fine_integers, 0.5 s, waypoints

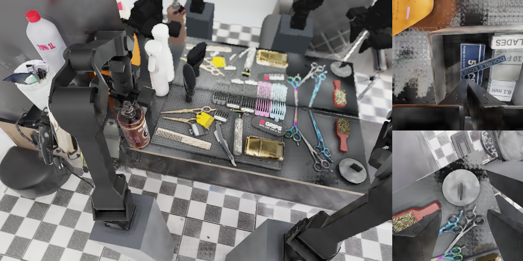R 252 -402 125, 0 0 -100, -90 44 0, 51. L 328 318 58, -4 13 -99, -8 -99 -12, 0. Camera -119 13 709, 52 8 -85, 18 -98 1
25181,-40170,12491,16581,-26678,-67,5060,32819,31828,5822,-30124,1094,708,25

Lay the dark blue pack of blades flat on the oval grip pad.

25175,-40196,12506,16678,-26535,-4,5099,32966,31927,6361,-30204,1045,271,2658
